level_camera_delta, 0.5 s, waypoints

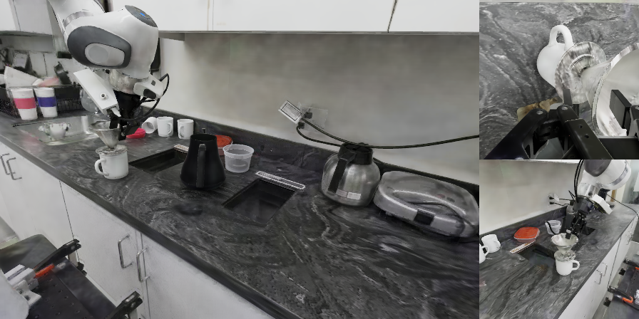R -353 218 694, -41 86 31, -70 -51 50, 44. Camera 380, 3 38 93, 100 -7 0

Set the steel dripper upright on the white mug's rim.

R503493497499500501499
